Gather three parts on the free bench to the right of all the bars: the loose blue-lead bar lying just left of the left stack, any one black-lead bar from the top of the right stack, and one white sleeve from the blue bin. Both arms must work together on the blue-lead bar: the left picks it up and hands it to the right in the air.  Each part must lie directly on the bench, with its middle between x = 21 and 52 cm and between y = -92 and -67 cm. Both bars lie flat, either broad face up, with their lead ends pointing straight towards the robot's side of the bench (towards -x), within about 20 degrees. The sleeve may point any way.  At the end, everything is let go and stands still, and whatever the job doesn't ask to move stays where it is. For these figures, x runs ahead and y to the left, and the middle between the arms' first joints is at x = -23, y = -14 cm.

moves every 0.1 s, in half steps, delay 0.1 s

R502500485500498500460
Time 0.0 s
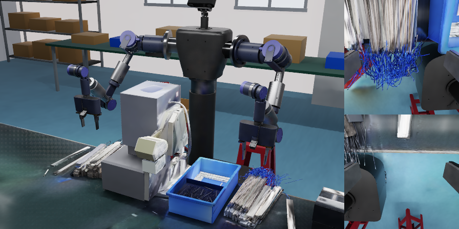C520 R392695732503600502411502546090e411677785 L597691621498600500413498549090e630678667

R504500470500496500460 L501504503
R511498441499494502468 L501504503
R516496416498492503485
R521496393498490503494
R524496381498488503500
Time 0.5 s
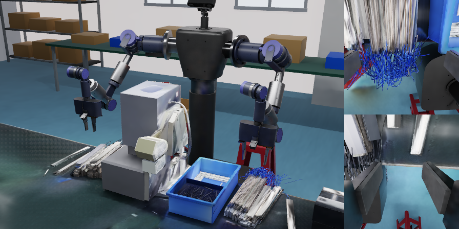C520 R396695716502600502409501541042e414674775 L597691621498600500413498549090e630678667

R524500376498488503500
R524504376497488501500
R520510390497490501500
R517516407499494502500
R511518436
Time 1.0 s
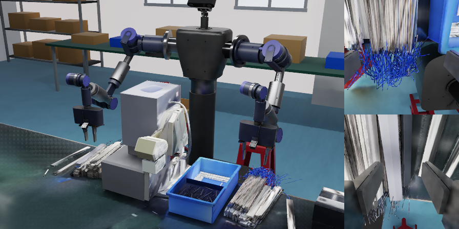C520 R402698686501600500406501533041e418667758 L597691621498600500413498549090e630678667

R506516459
R502510482
R499502494
hold
hold
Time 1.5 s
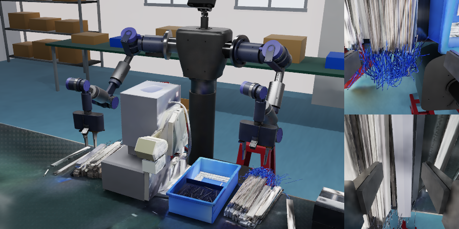C520 R403700681501600500405501532041e420664753 L597691621498600500413498549090e630678666

R492508483499498502500 L508502484500496500460
R488518467499496502500 L516506466500494500460
R486530458 L531512430500488500472
R485542456502496501500 L543516404499482497490
R491536473 L554516385499478497495
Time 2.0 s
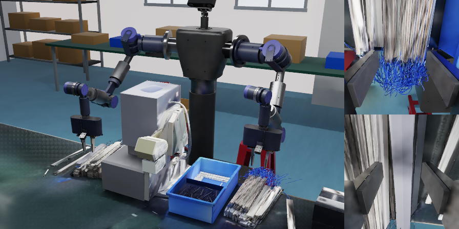C520 R400706673500600500405500530041e420662751 L603694608499600500409499541047e634675661

R495524492 L559518374498476499500
R498514499500500500469 L558524371498476499500
R500506500500500500469 L557528373501478498500
R500500500500500500483 L554534385500482500500
R499500502500500500484 L547540397498486499500
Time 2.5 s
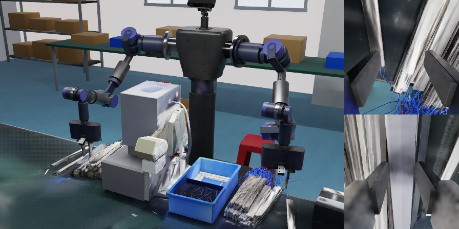C520 R400709672500600500405500530028e420661749 L617701575499600500403499523046e641666648

R499478502500500500484 L532536428498492499500
R500456500 L520526456
R499446497 L510512480
R498446499 L503502495
R498468499
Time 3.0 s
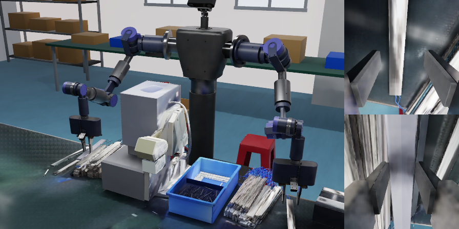C520 R401700672500600500405500530027e419659748 L622707565500600500402500519046e643662643

R498490499
hold
hold
R481504512 L505520503500504500500
R464506520500504500490 L510538506500506500500
R429512539503508499490 L514558508503506499500
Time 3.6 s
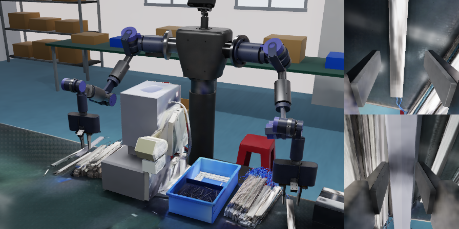C520 R397699673500600500405500531027e416658749 L623710565500600499402500522046e644662644

R404518554504510498490 L514572508503506499500
R384522567503514499490 L509556505
R376522572503514499490 L503534502
R372524574504514498490 L500514500500500500465
R373526572504514498490 L500504500500500500465
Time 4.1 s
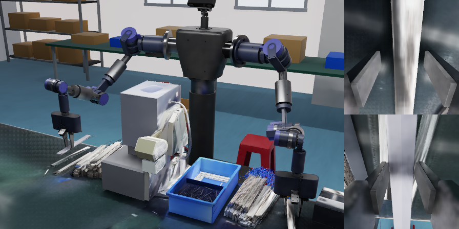C520 R368704690502600503409500541027e402659759 L625722566500600500403500524028e646665647

R389546563503512499490 L500500500500500500482
R404564554503510499490 L500500500500500500484
R443562535 L500484500500500500484
R472550518 L500466500500500500484
R491536506 L500440500
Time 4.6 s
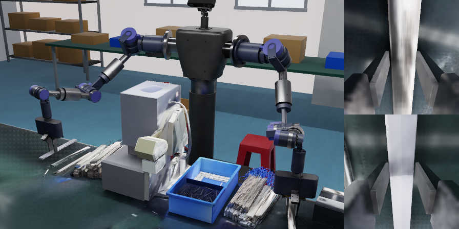C520 R347718701503600505412500547027e393659767 L625720566500600500403500525028e646664646

R498526503 L500420500
R500512500500500500519 L499434497
R500504500500500500519 L499454497
R500500500500500500508 L498476499
L501492498
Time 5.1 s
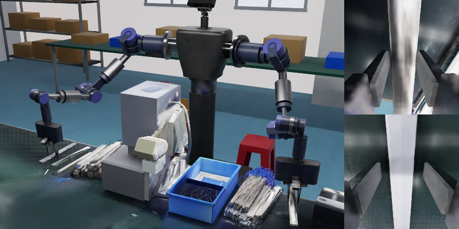C520 R347721702503600505412500547046e393659768 L625705566500600500403500525028e645661643

hold
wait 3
R500482500 L487486502500500504490
R500464500 L475474503502500508490
R514432492496500495505 L451448503506500518490
R528408489493500489505 L430426504508500526490
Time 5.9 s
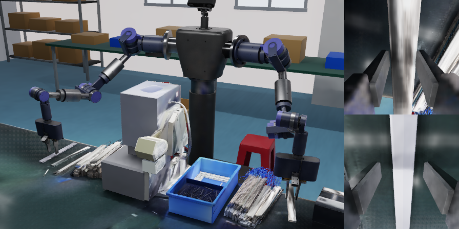C520 R348714701504600504412502547049e393658766 L620699566494600502403493524028e642659640

R549392481488500481500 L414408506506502532490
R567386475485502474500 L406400508509502536490
R572384474483502471500 L404398507510502537490
R573384472483500471500 L404396507510502537490
R573384472483500471500 L404396507510502537490
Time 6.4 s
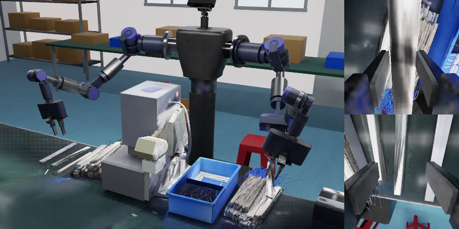C520 R365684696527596491416528546050e392652759 L596674568463592510411461523028e629650632

R573384472481502470500 L403396509510502537490
R573384472481502470500 L403396513510502537490
R573384472483500471500 L402396517509502539490
R573384472480500471500 L402398522509502539490
R573384472480500471500 L403400525510504537490
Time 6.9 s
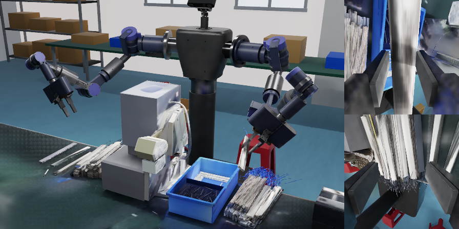C520 R384654689552582476428557540050e397643747 L571647572434573519430431519028e614640628

R575384473481500470500 L402404534511504535490
R575382473481500470500e528464458 L403406539511504535490
R578384473481500470500e531468461 L403408546510504534490
R579388471481500470500 L403410551509504531490
R585392468481500470500 L404416561509506531490
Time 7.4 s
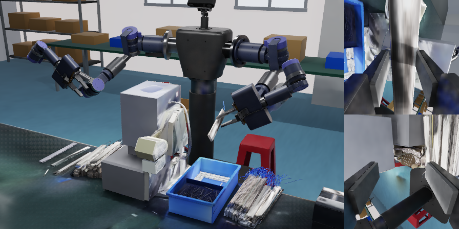C520 R404623682572559463448580529050e407635736 L545623584416547528455412513028e596634632

R591396467481498470500 L405418566510506530490
R599406462483498471500e564488469 L407426572509506527490
R602412460483500471500e566502480 L410428578508506526490
R608426458482500472500 L412436587507506523490
R614434455483500471500 L413440592506506520490
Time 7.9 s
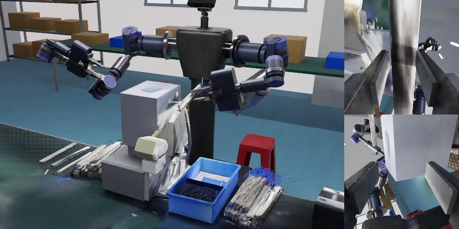C520 R430599672584532456472595515050e426631727 L521604603409523535478403507028e576634645

R619444451485500472500 L416448599507506519490
R623452449483498473500e595532506 L420452603506506518490
R614468452487498476500e578544518 L425460611505506515490e461528579
R602482460489500479500 L427466615504508512490e473536578
R576490472492500486500 L431474617503508511490
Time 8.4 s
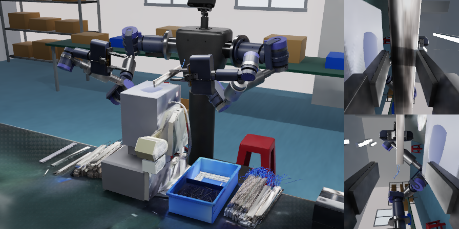C520 R459588659588505453496600502050e447637727 L501591630409507541493400502028e564639665

R552496480496498491500e522530518 L434476619504508509490
R523498489e490530517 L445482609503508507490e527562545
R504504498 L454492598501506506490e541568525
L469500570
L479500553502504501490
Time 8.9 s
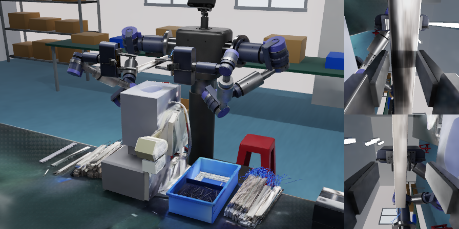C520 R466587656589500454500600500050e452641730 L487587656411501546499400501028e565649677

Re480518509 L489498526e515516502
Re480518509 L496502507e513512494
hold
hold
hold
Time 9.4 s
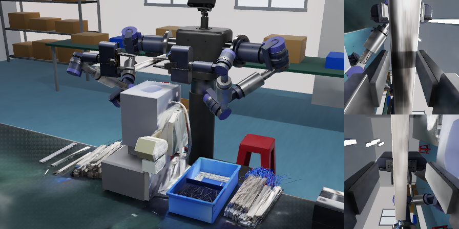C520 R466587656588500453500600500050e450643731 L485586660412500547500400500028e567652678

hold
hold
hold
hold
hold
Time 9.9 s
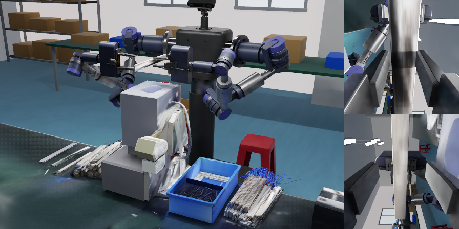C520 R466587656589500454500600500050e451643731 L485586660412500547500400500028e567652678

R516498493
R532498487
R550498477
R563498470501502498500e513518513
R555498475e499522513
R538502481
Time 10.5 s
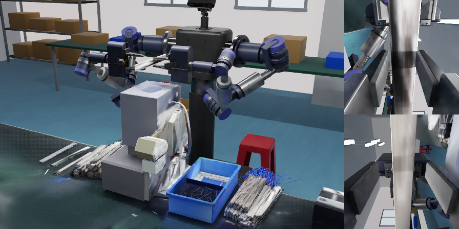C520 R478586651588500453500600500050e454645732 L485586660412500547500400500028e567652678

R518500490500500500460
R506500499500500500460
R500500500500500500478
R500500500500500500483
R500500500500500500483
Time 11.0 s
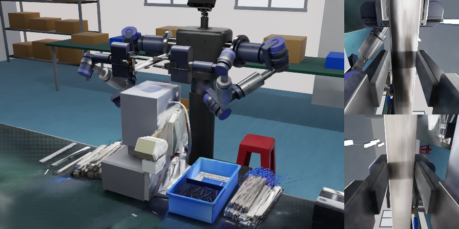C520 R480586650588500453501600501028e454646733 L485586660412500547500400500028e567652678

R500500500500500500483
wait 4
L500500500500500500522
L500500500500500500522
L501500498500500500510
L500500500
hold
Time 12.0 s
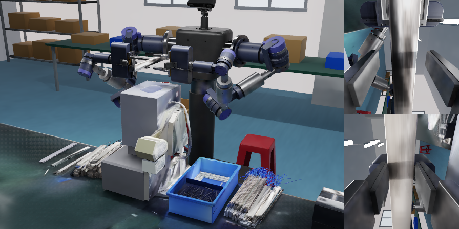C520 R480586650588500453501600501028e452646733 L485586660412500547500400500049e568651675

hold
R482504503 L518500490496500495500
R463506507501500503490 L535500482495500490500
R430514515503502507490 L567502464489498479500e549488401
R404520523505504510490e415506504 L594506450483498471500e568474366
R382528528506506513490e397504507 L613522435476500462500
R371536534508504514490 L622528432475500457500
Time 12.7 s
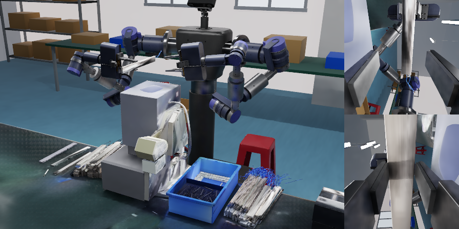C520 R461591654587508451493600504028e438646733 L505589650415525545478403511049e578646656

R370542535511504516490 L620544431474498454468
R370544535510504518490 L615558435473500453468
R374550537509504520490 L608576439473500453485
R375554538511504521490 L601586442471500452500
R379560541512502522490 L589604451474500451500
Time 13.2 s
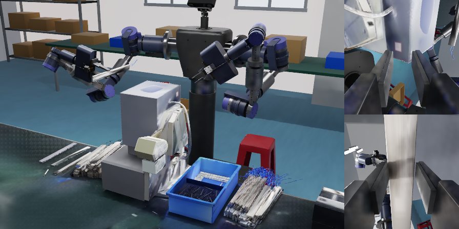C520 R428604664583526450477596514028e413644739 L534607634436569533439428533019e593635635

R381564542514502523490 L578614457475498452500
R382568543516502524490 L568624462477498453500e580528481
R384572544515502526490 L561628465478498456500e588536486
R387576546515502526490 L554634470481498462500
R392578546517500527490 L548638475485498467500
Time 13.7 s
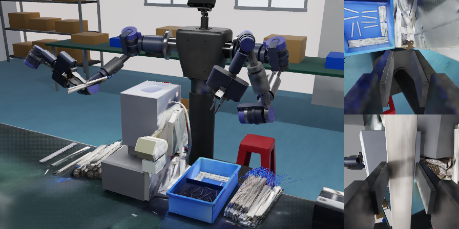C520 R397622675573550454457586525028e391640749 L552639624470594515416466544018e611641631

R394582547517500529490 L538642484486498473500
R396584547519502530490 L529642487489498477500
R398588548519500530490 L521644492491498480500
R400592549519500530490 L517644496492498483500
R404592549521500531490 L512646500493496484500
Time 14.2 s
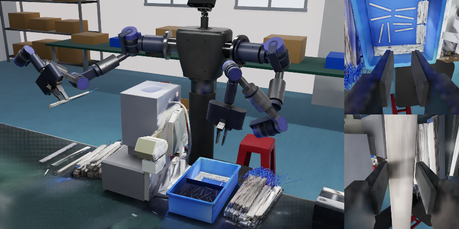C520 R371646687556575466434566537028e377638762 L558676620489599504411488544018e626655639

R406594550521500531490 L511646502496496488500
R408596551521500531490 L508634502496498491500
R410600551522498532490 L507622504495498490500
R413602550522498532490 L505588503496498491500e506526532
R413600550522498532490 L503558502e500520523
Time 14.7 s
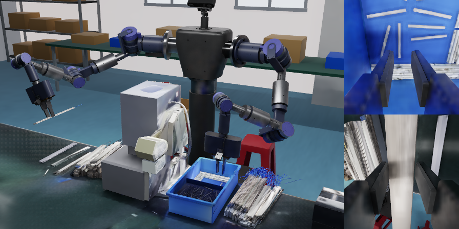C520 R347672700531594483418535545028e370639773 L561709620499600500409500542018e635664647

R415602551521498531490 L499526502
R417602550521498531490 L502508501
R428610552518498528490 L500500500
R441616550514498523490
R461614549509498515490
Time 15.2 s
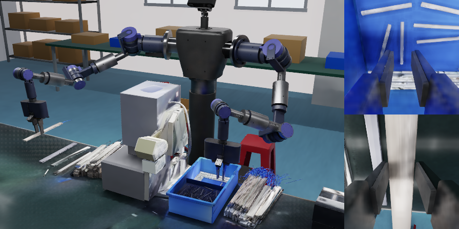C520 R327700712505600499412505547028e370644782 L560712620500600500409500542018e635666650

R477606542506500509490
R489578529e517530518
R498552518e515522509
R502526508
R500508504
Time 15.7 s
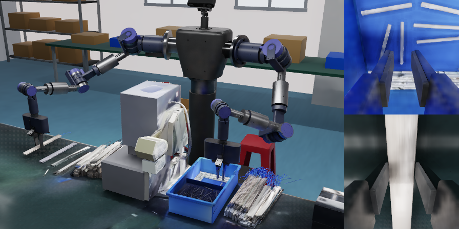C520 R323718720501600503412500548028e372650788 L560712620500600500409500542018e635667650

hold
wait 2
R500508500 L504512509
R500518500497498501490 L508522517
R501518498 L508536517
R502518501 L508544514500502500500
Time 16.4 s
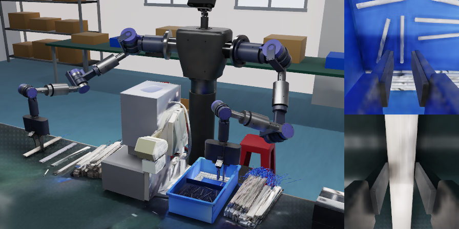C520 R323721720501600501412500547028e373651788 L561716622499600499409500542018e637668652

R500510500500500500518 L505534510
R500502500500500500518 L502522504
R500500500500500500508 L500512500498500499482
L500504500498500499482
hold
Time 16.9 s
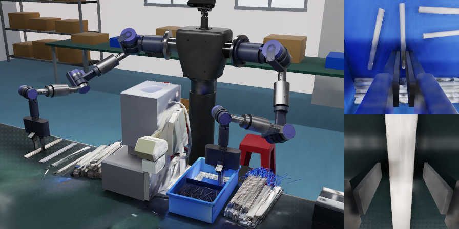C520 R323722719500600501412500547045e373651789 L562721623500600499410500543006e639669654

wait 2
R500480500
R500460500
R513426494 L500486500
R525398490 L500472500
R535390484 L500444500
